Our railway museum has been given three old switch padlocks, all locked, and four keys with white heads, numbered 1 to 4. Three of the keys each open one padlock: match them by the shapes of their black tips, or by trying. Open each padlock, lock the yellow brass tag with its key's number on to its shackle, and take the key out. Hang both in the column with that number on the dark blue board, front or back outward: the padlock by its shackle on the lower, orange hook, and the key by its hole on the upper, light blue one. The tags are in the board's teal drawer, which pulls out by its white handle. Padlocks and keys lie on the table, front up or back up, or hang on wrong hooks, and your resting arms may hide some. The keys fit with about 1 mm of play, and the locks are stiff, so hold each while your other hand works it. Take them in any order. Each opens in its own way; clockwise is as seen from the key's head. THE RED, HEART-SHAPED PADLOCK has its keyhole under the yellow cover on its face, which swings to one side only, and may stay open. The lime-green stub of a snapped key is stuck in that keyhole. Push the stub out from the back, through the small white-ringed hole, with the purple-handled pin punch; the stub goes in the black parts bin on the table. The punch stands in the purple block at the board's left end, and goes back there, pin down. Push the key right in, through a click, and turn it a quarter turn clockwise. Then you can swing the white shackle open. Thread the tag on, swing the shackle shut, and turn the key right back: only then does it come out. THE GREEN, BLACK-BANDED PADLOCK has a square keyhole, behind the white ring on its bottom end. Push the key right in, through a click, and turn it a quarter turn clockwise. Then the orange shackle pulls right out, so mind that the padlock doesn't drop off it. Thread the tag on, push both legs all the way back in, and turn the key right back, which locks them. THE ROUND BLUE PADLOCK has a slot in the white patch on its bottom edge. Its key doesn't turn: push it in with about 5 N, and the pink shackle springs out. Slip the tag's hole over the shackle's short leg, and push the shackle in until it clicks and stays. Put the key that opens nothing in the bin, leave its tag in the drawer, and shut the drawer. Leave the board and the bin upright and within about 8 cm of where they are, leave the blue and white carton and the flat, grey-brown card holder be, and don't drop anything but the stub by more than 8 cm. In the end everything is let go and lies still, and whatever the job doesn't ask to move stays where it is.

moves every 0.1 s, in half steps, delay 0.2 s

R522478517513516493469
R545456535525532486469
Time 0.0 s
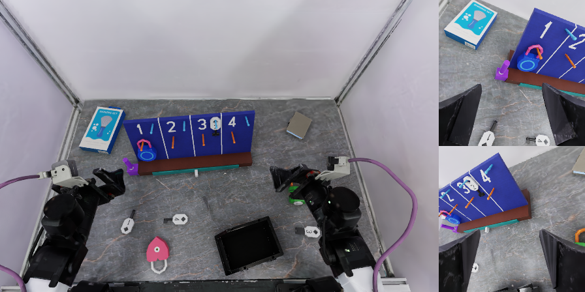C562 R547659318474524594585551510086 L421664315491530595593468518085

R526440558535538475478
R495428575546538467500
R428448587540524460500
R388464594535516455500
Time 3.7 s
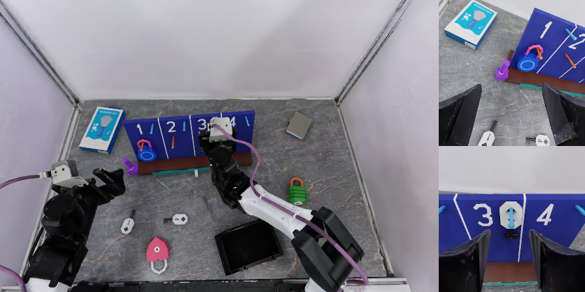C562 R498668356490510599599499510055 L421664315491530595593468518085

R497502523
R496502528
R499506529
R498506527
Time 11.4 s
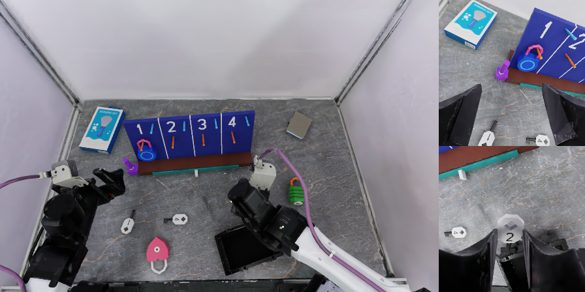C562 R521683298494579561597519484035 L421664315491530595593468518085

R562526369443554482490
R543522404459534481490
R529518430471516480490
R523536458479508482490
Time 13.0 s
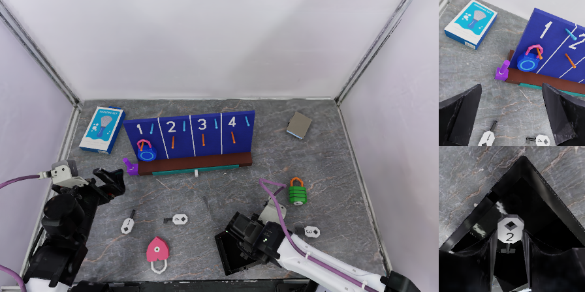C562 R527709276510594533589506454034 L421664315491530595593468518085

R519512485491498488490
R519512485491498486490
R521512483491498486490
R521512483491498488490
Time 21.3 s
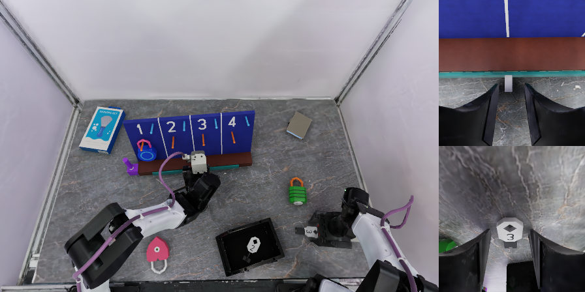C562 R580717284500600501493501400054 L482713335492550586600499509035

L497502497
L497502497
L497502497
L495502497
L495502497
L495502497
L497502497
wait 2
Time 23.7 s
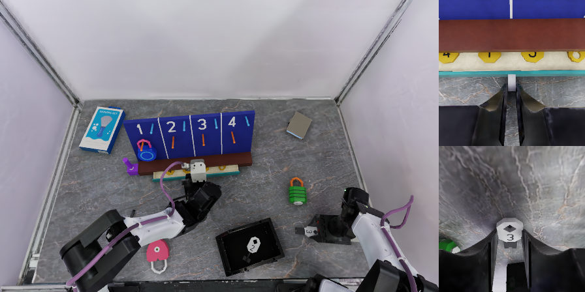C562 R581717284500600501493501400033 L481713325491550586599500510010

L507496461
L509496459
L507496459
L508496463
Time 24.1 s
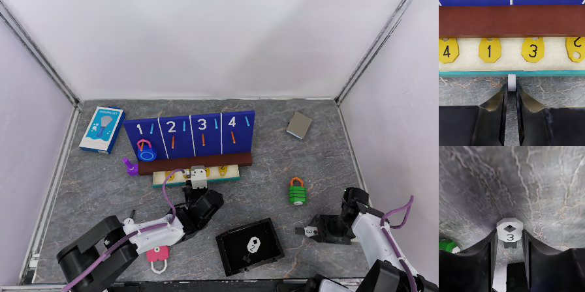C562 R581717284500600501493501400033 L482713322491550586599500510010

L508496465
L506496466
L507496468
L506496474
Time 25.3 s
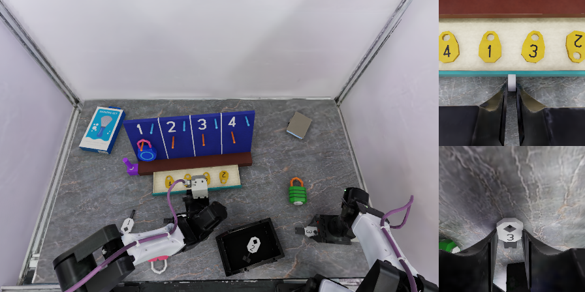C562 R581717284500600501493501400033 L482713315490550586599500511010

L504496501
L502496501
L505496503
L504496501
L502496501
L504496501
L502496501
L502496501500502500527
L502496501500502500527
L502496501500502500524
L496500507
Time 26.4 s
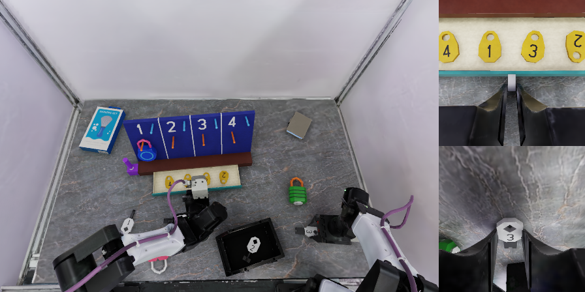C562 R581717284500600501493501400033 L484713314492550586600499510034

L492502508
L492504508
L491504506
L493504506
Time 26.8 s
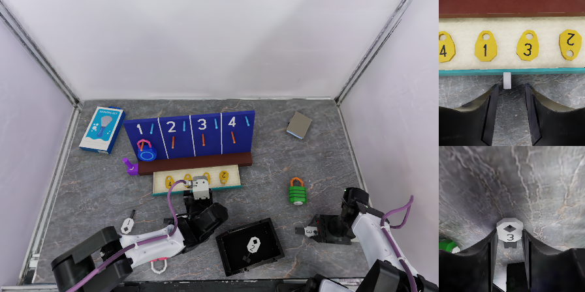C562 R581717284500600501493501400033 L484712314493550586600499509036

L497504503
L497504503
L497504503
L497504503
L497504503
hold
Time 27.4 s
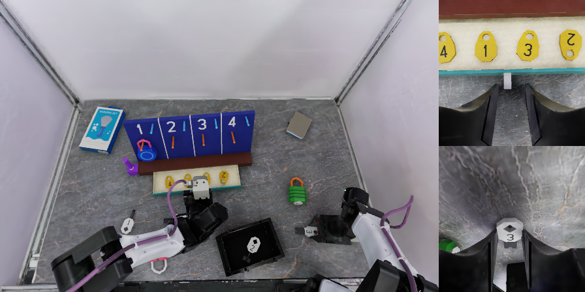C562 R581717284500600501493501400033 L484712315493550586600499509036

hold
hold
hold
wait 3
R500480500 L501484494
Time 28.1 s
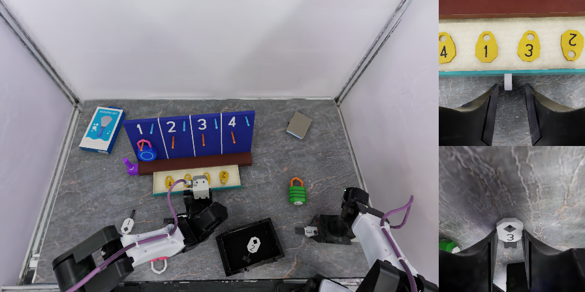C562 R581717284500600501493501400033 L484713315492550586600499509036

R500460500 L500470490
R500442502 L501456485
R504424507 L496442482
R495436489495494503490 L495440487503500503539
R486456466485490507490 L496446493506504507539
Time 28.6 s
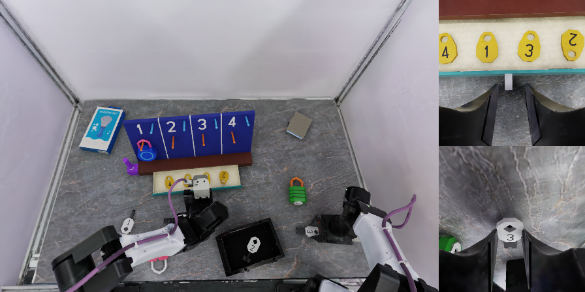C562 R581711285501600502493502400033 L483709314492551586600501509042

R482468447480486511490 L502428516514510507528
R484466440480484511490 L505406538522516505500
R494460458487488507490 L489368566536516496500
R504456472495492503490 L469340587546514485500
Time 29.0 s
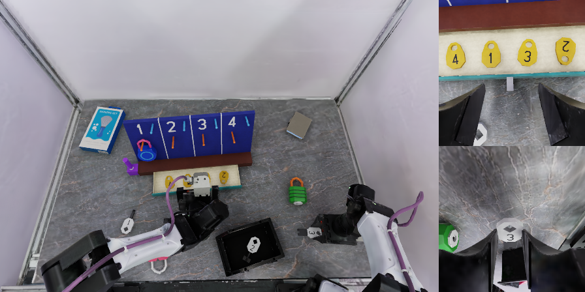C562 R579708279497600493498493400033 L484702317494546588600505505075

R509462494502496500490 L434350589549512482500
R512470506506500499490 L416372579550514486500
R516482523511506495490 L404404563551516490500
R519488539517510492490 L400422554553518490500
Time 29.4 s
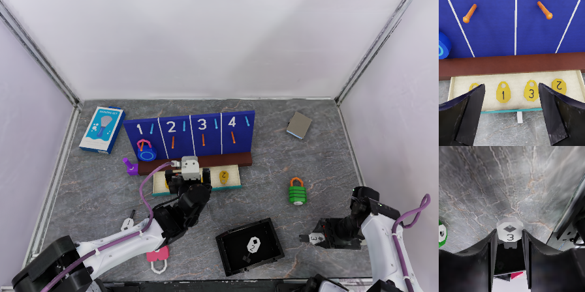C562 R579705277497600493499492400033 L471684331495527596600498506075

R518496553521512491490 L385470537538510497500
R519504563524514490490 L374508523527504500500
R507510548519510492490 L396534503509500504500
R496514528509504496490 L420554492497498507500
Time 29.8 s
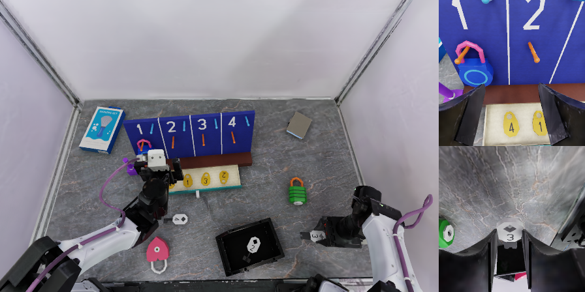C562 R581705282500600499494499400033 L446685338489515598599499511075

R490512510 L472538492497506503500
R495508503 L504522491498510500500
R499502504 L515504494501512498500
L517496494503512497500
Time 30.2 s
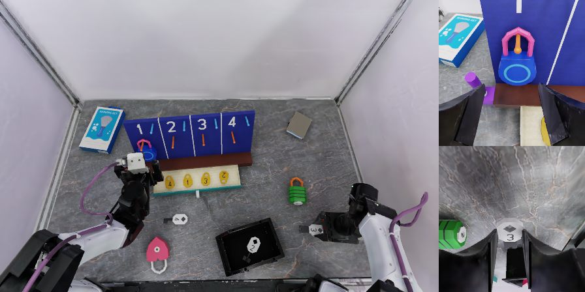C562 R581707284501600501493501400033 L437691337485517597599502515075

L515498494501510498500
L515500493501510498500
L511500493501508498500
L507498496
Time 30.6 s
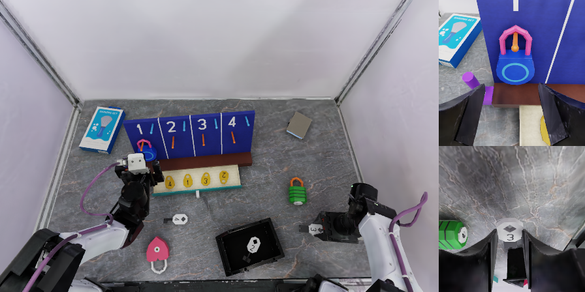C562 R581707284501600501492501400033 L438691337487517598599501513075

L504494499
L502492501
L500494500
L500496500
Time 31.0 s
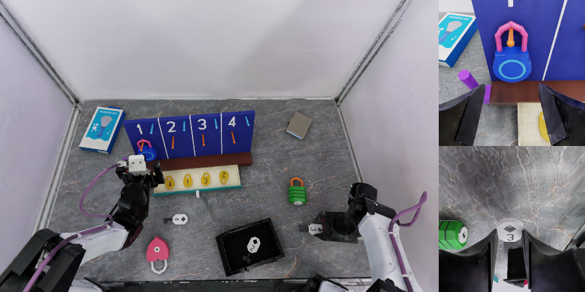C562 R581707284501600501492501400033 L439692337490517598599501510075

L498496500
L498496500
L498496500
hold
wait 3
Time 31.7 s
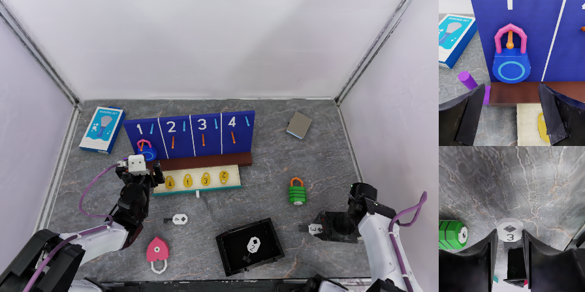C562 R581707284501600501492501400033 L439691337490516598599500510075

hold
L500508518
L499512533
L501514539
L502516543
L503514538
L504512536
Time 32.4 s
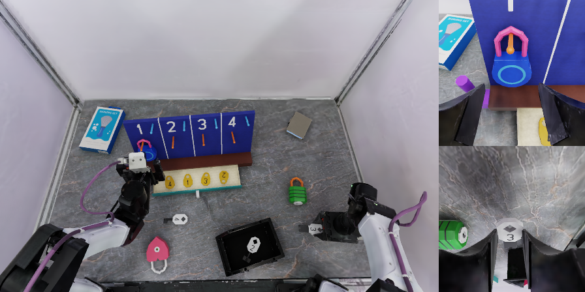C562 R581707284501600501492501400033 L439693340489516598599500511075

L507510529
L506510525
L506510525
L504510528
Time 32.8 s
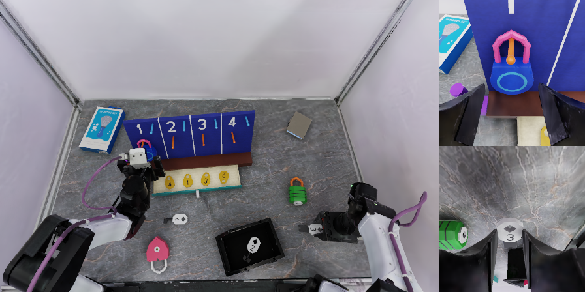C562 R581707284501600501492501400033 L439694343489516598599500511075

L503512530
L502512526
L503510522
L504510516
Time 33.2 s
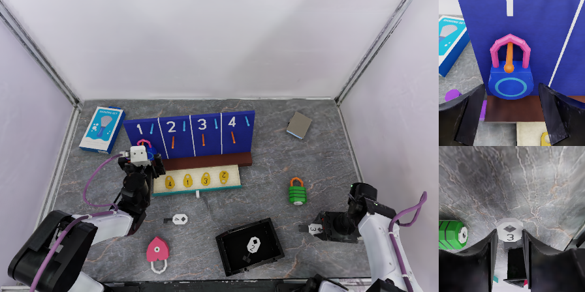C562 R581707284501600501492501400033 L438694346489516598599500511075

L505508513
L505508513
L505508511
L505508511
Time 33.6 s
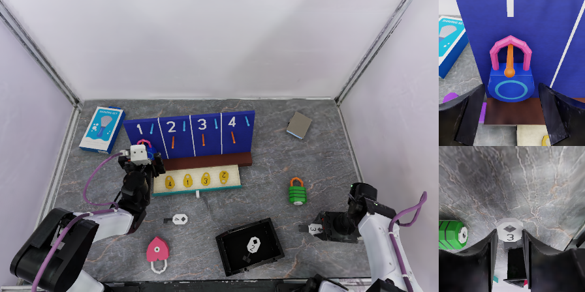C562 R581707284501600501492501400033 L438694346489516598599500511075

L504508509
L501504506
hold
hold
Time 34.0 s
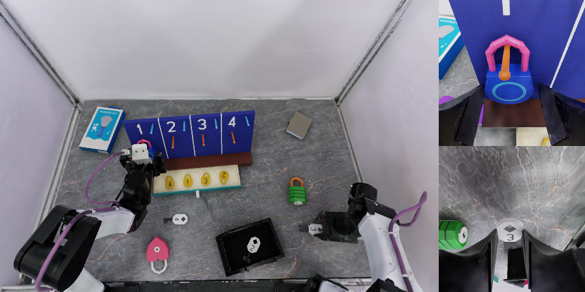C562 R581707284501600501492501400033 L439696348490516598599500510075

L500498500502500500460
L502498500502500500460
L502500500500500500460
L502498500500500500460
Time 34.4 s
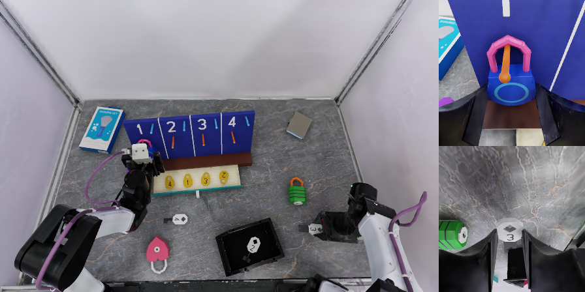C562 R581707284501600501492501400033 L439696348490516598600500510062

L500498500500500500460
L500498500500500500460
hold
hold
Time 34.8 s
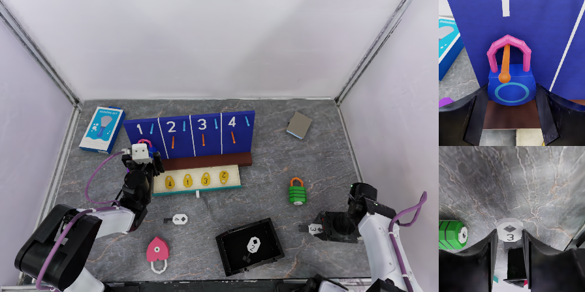C562 R581707284501600501492501400033 L439696348490516598600500510062

L500496498
L499496496498500500490
L496488493
L496482491498496500490
L495480479
L495478470
L493476461498496500490
L495478450
L500480445496494501490
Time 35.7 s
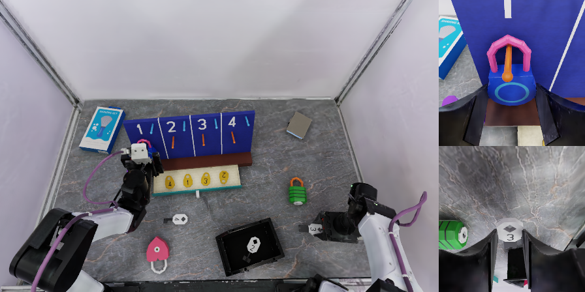C562 R581707284501600501492501400033 L438694346490518598599501510062

L499482441498494500490
L501478440
L501476440501496498490
L505470450503498497490
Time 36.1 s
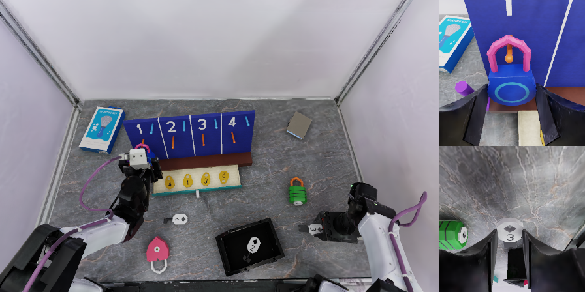C562 R581707284501600501492501400033 L439690338490518598599503510062

L507470457507500494490
R484496493502482510490 L511488469502502489490
R466492485505462519490 L513508475495504487490
R447476485513430530490 L523516474491510478490
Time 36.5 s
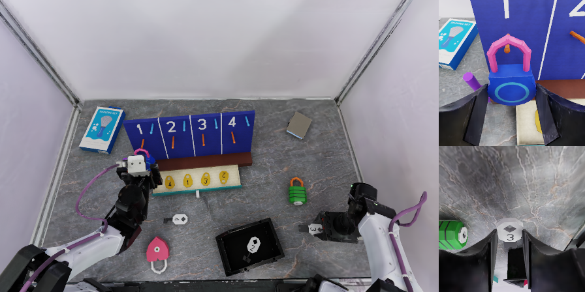C562 R581707284501600501493501400033 L441686333492515598600501508062

R436460488523408538490 L534514470488516468490
R424444493537390537490 L543500465491522459490
R420428500551380533490 L547488463491524453490
R417418507564376526490 L550484460492526448490
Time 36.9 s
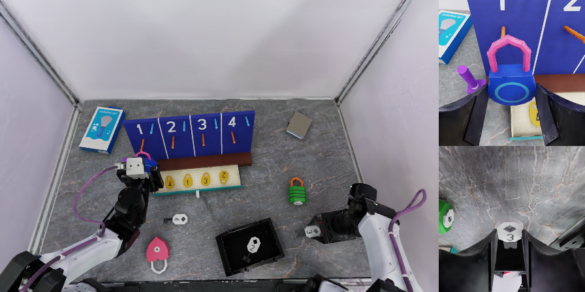C562 R573704282485599506533511406033 L444687331500520598599489502062

R414416510571374523490 L548486458490526447490
R411420506574374520490 L549490456485528446490
R409422507576376517490 L549488456483528446490
R410422509581378514490 L551484453483530444490
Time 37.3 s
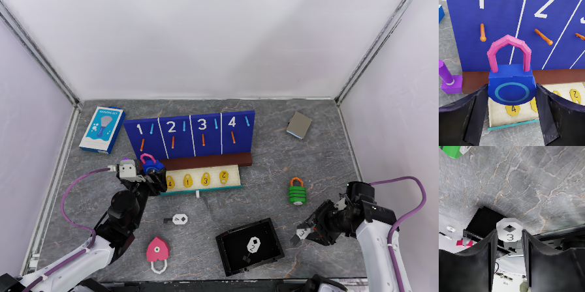C562 R562695282468593521576538447033 L452683326517520597594467491062

R408420511585380511490 L552482451483530442490
R407418513592382509490 L554482449480532441490
R405416516598384508490 L554480449478534441490
R405414522605386509490 L556476448476536440490
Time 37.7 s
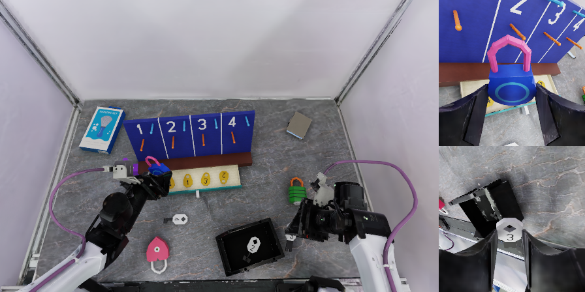C562 R549687280451583528587547512033 L458679321534519592581444482062

R401410525611390509490 L555472446474538440490
R399406525618392512490 L559468443472540439490
R395402524622396513490 L558464441470542439490
R393400517627400516490 L560460439467544438490
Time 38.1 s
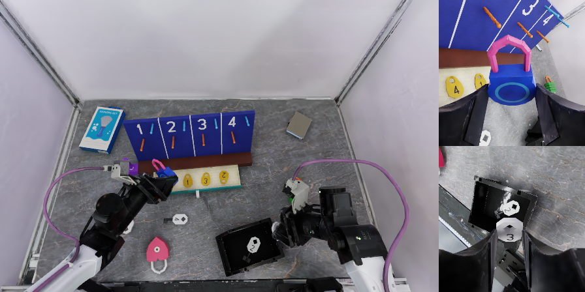C562 R538679280436571531568532567033 L464675317550517585563426478062

R389402509629402515490 L560454439467546438490
R389402501634408518490 L562448439465548438490
R389392499639412523490 L562446440464550441490
R391382490645420530490 L562444439458554444490
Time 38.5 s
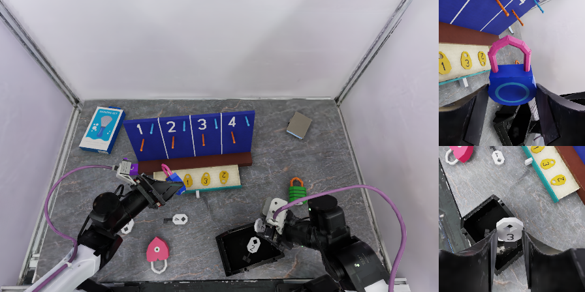C562 R523669280419550529526486596033 L472671309569514571537409482062

R394372484650426537490 L564438438456558444490
R402356473659436547490 L567434435455562447490
R408342466663444559490 L567436433453566449490
R421380461638456556490 L570454437456562461490
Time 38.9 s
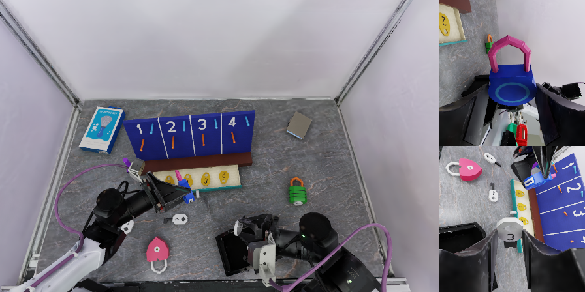C562 R508658277405525518496432573033 L480667303586509551511401499062

R430418455612464550490 L571466443463560472490
R446486455566470530490 L560482459473546482490
R458534462531476511490 L548492475481532490490
R478522485518486508490 L529494483490518494490
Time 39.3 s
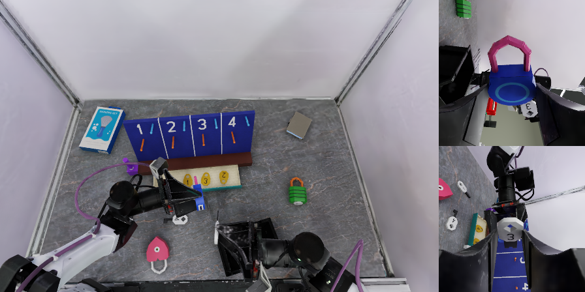C562 R495655269400504500496405531033 L491665297597504524499402520062

R490496500514492509490 L515490486495512495490
R496472509516494515490 L507484488499508494490
R498468511514494515490 L506486490499506496490
R500466508514494515490 L506488490499506496490
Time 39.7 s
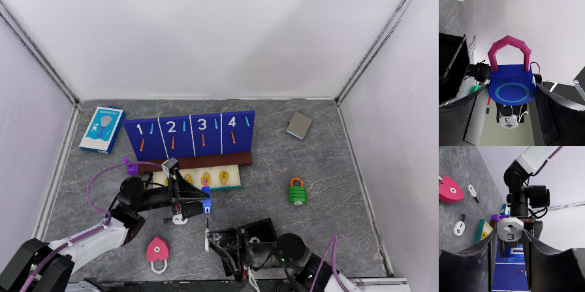C562 R493662270400507497493405530033 L493666296598503520498403523062

R500470502513494511490 L506490490499506496490
R501470494513494511490 L506490490499506496490
R501470494511494512490 L504494493
R501470494511494512490 L503496497
